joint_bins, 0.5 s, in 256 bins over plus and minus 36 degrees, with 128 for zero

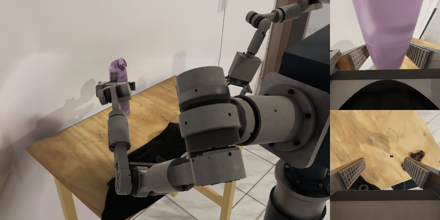R joints -46 40 40 -120 66 69 113, 390 -279 67, 19 24 -95, -62 -72 -31, 78. L joints 39 102 -80 -65 -32 40 15, 700 44 146, 65 -67 -37, -72 -70 0, 69. Camera -205 710 750, 58 -60 -55, -72 -70 0

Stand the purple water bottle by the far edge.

128 128 128 128 128 128 128 253 129 123 138 129 126 122 119 254
